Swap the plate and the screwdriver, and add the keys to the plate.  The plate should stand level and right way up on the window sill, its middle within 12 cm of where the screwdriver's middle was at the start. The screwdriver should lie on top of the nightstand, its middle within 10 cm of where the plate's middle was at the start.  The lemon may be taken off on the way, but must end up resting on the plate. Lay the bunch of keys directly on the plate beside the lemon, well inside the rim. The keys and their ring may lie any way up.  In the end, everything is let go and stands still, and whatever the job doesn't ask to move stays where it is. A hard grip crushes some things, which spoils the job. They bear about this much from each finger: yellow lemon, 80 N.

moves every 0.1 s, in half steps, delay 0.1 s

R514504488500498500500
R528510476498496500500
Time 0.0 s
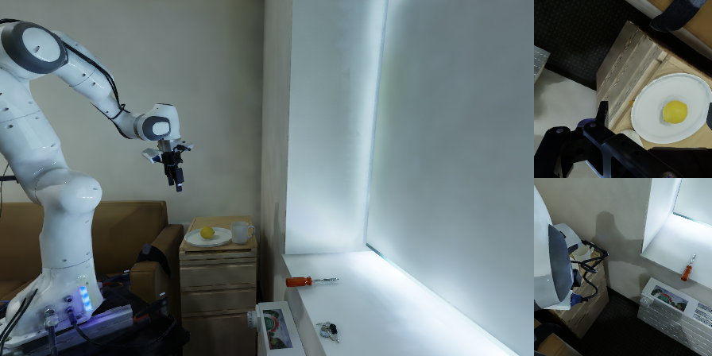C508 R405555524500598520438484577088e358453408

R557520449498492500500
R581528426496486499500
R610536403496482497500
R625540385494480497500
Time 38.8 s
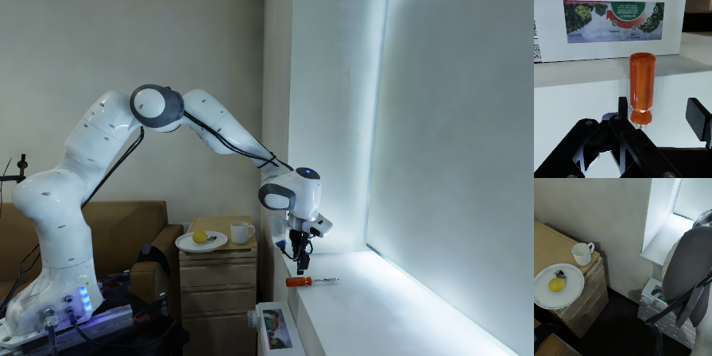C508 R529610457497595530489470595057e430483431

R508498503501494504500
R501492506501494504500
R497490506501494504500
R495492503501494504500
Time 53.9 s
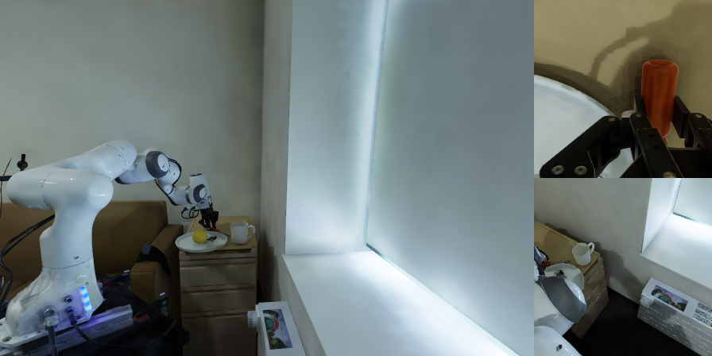C508 R424632620518596523560470575029e381528498

R500504510
R499504506
hold
R498502498
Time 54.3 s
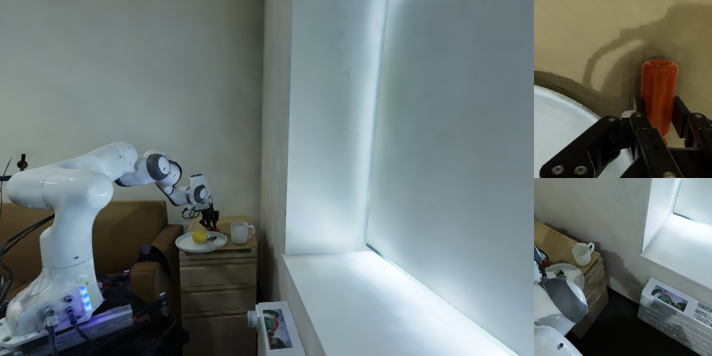C508 R424632622519595525559469574029e382530498

R497502495
R497502495
R497502495
R497502495
R497502495
R497502495
R497502495
R497502495
R497502495
R497502495
R497502495
R497502495
R497502495498500500514
R497502495498500500511
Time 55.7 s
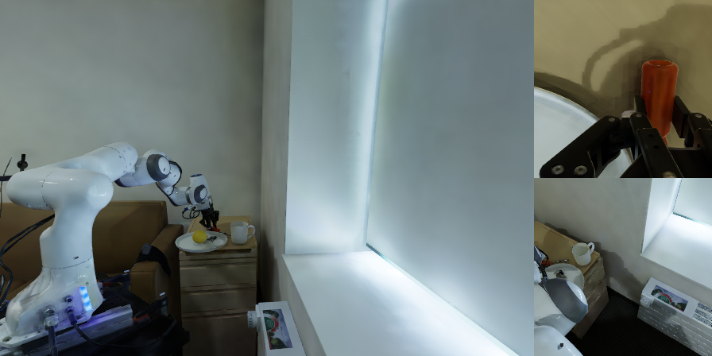C508 R424632622519595525559469574032e382530498

R497502495498500500512
R500498498500500500505
R500494500
R500494500
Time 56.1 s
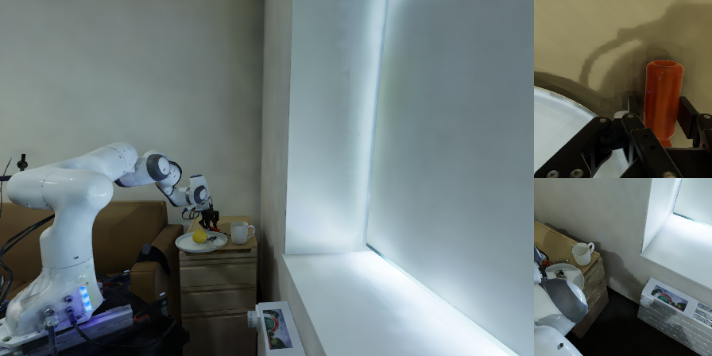C508 R424633622519595524559469574040e382529498

R500494500
R500494500
R500494500
R500494500
R500494500
R500474498
R503454496
R502418486497500506500
R502386476492498513500
R496376449483496530500
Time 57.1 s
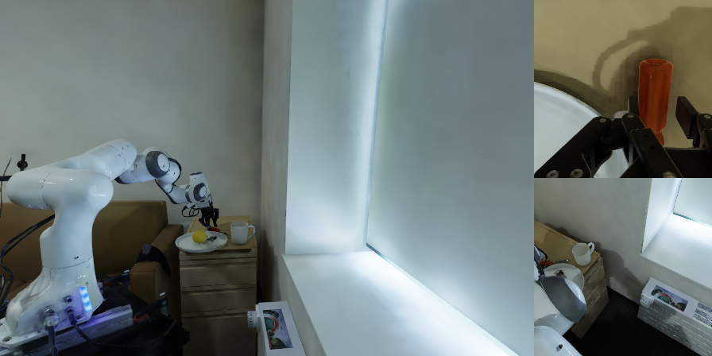C508 R424624621517596524561471574040e383522497

R488376425474492546500
R485388394476484559500
R487398374481478564500
R490428352498468559500
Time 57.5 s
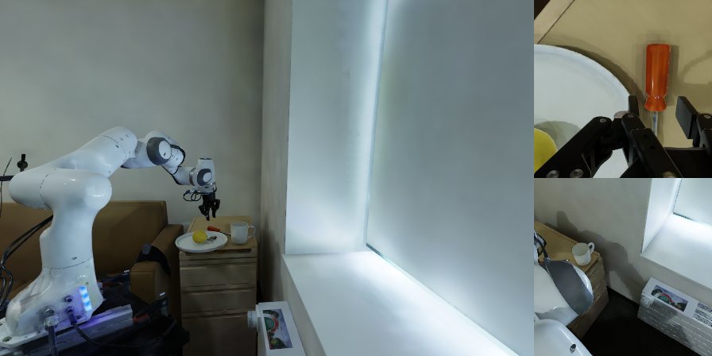C508 R422610611495599515563492577040e388509493

R490454377505472541500
R485470358516466535500
R481476345527462533500
R485478325535458534500
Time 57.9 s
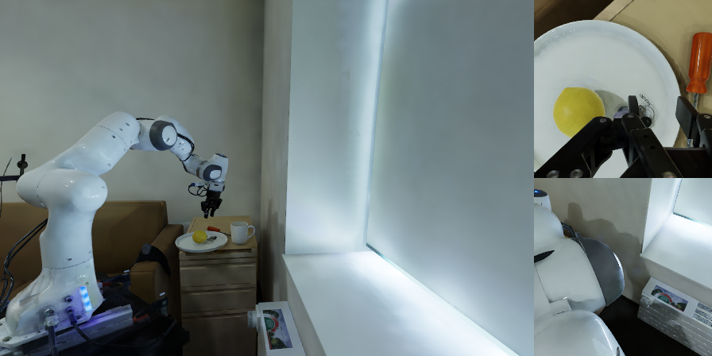C508 R420605591467593518549500587040e398492480

R496474309541456533500
R505472304545458532500
R513478324553462523500
R516486346560466518500
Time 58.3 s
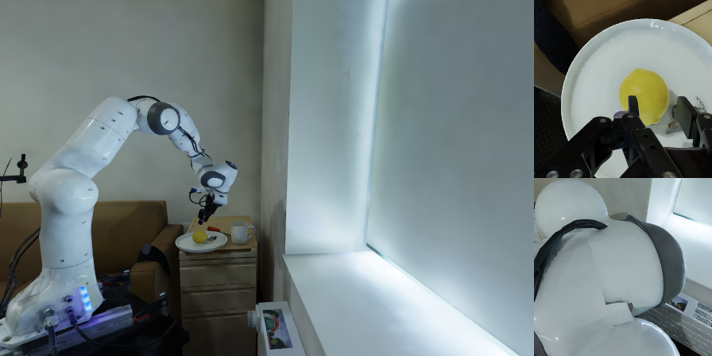C508 R420605566449582526534491594040e406481467

R521498378565470509500
R525508401568476505500
R533514426571482500500
R540518442573486498500
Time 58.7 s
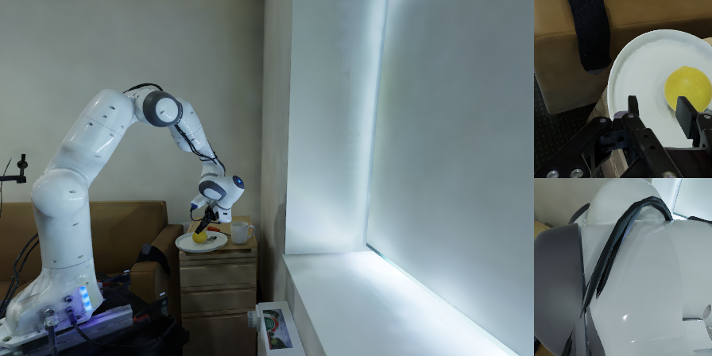C508 R421608547440568543524464590040e413477454

R545520459576488496506
R550524470578490497506
R552530478580492495505
R558532483582496496500
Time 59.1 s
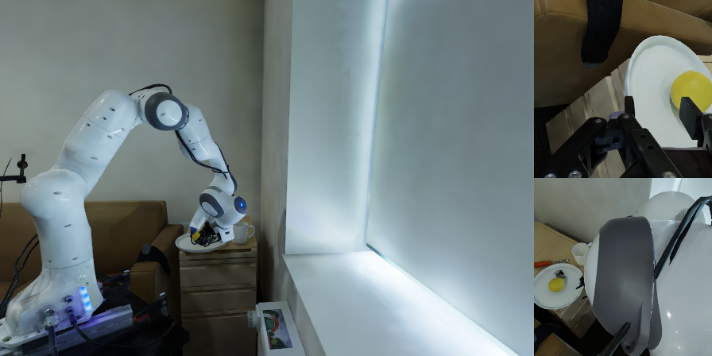C508 R424615536438550561517433573047e424482445

R556536493583500492500
R559538502581506489500
R560540516580516483500
R558544526579522479500
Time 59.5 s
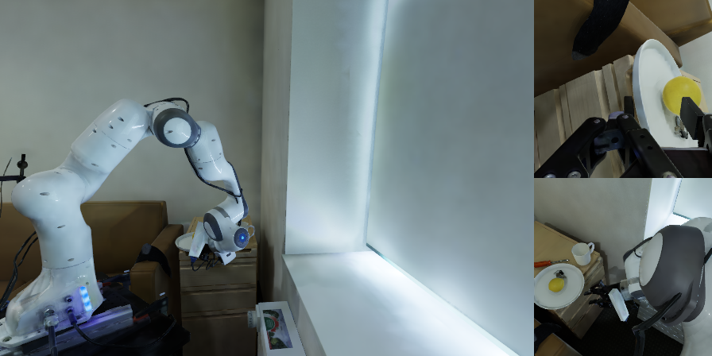C508 R426622531441530575514412546048e436495438

R555546536575530474500
R554546540571534473500
R554544543565538472500
R554544543562542472500
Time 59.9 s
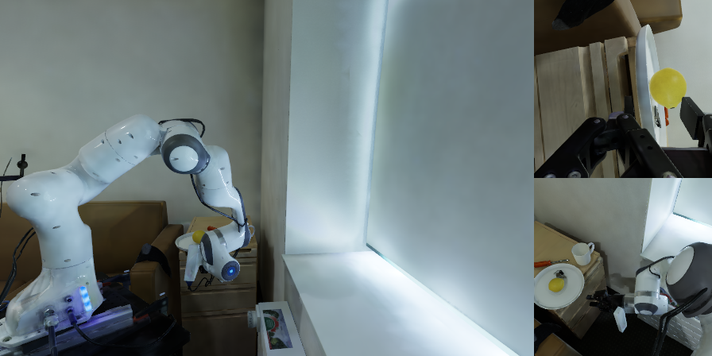C508 R426629532452514587508403521048e443508432

R555528538546534477500
R558516530533524485500
R561502524522516490500
R563492523516512490500
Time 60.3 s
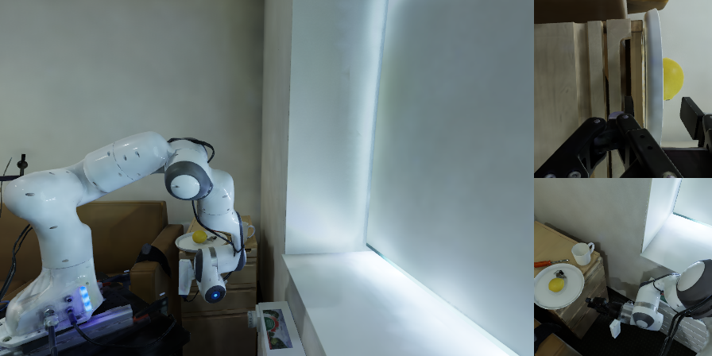C508 R425634534462504593504400506048e447520428

R559488520513510492500
R556490518512508492500
R547494512509508493500
R532500505507506497500
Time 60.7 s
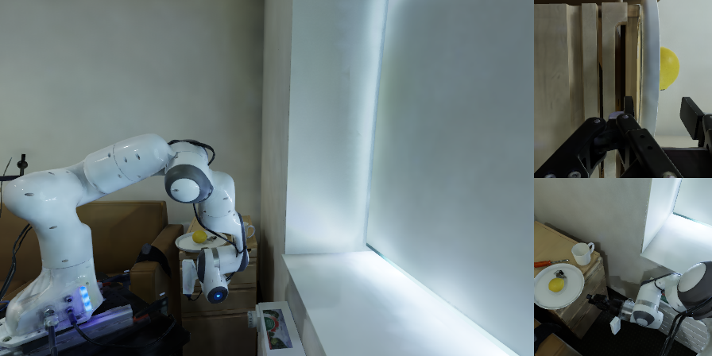C508 R431632537465502594501400502048e448521427

R514504500504504499500
R502504500
R496504499
R494500501
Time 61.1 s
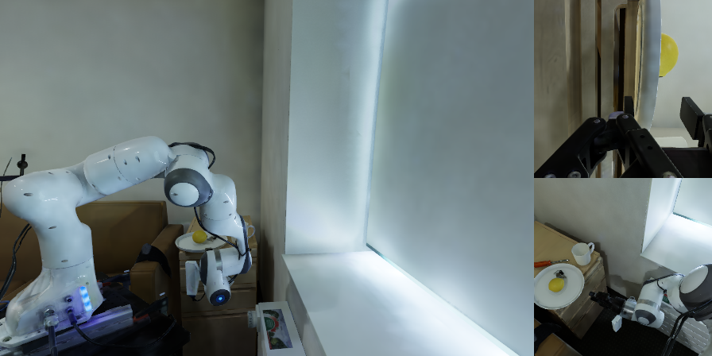C508 R433633537467500594500400500048e448523426

R496498501
R498496500
hold
hold
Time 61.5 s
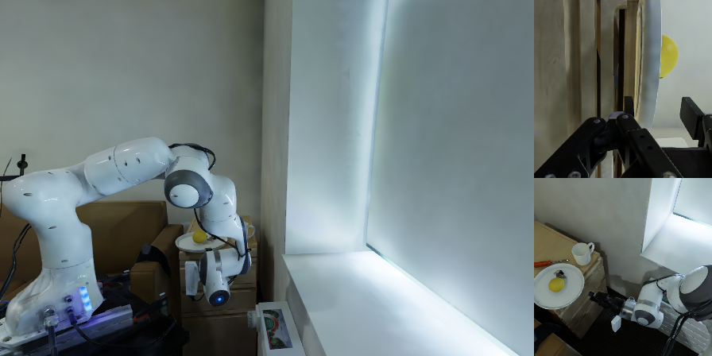C508 R433632537467499594500400499048e448524426

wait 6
R496500497
R496502497
R494502497
R494502497
R494502497
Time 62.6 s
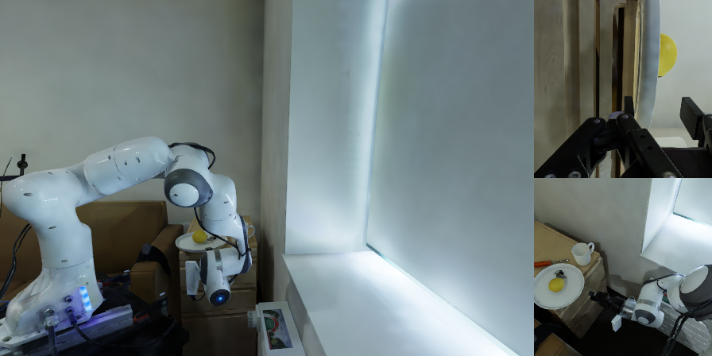C508 R433632537467500594500400499048e448523426

R496502497
hold
hold
hold
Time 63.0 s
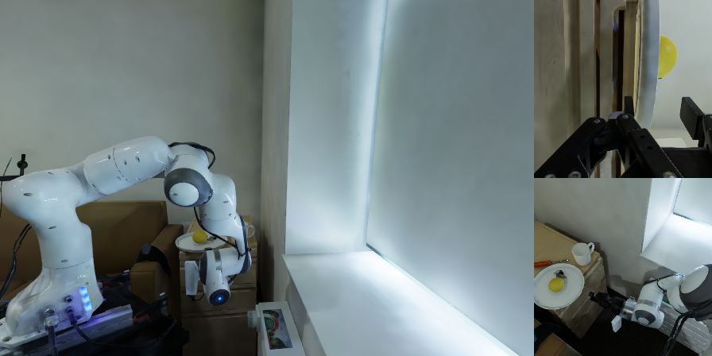C508 R432632537466500594500400500048e448523426

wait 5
R498502514
R492502525
R483502550
R481502568
R487502565
